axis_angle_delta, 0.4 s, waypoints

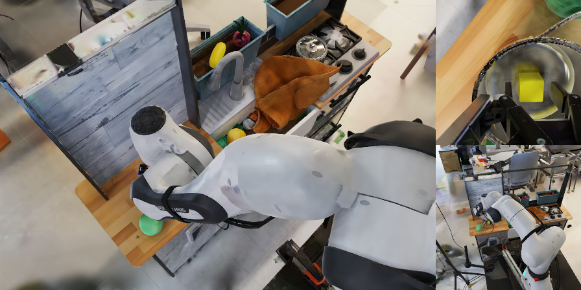R 686 229 33, 0 0 -100, 72 69 0, 53. Camera 345 360 944, 34 -30 -89, -67 -74 0

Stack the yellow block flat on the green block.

position: 0.0 -0.1 0.0; rotation: -0.65 0.17 0.74 0.3; gripper: 5.3
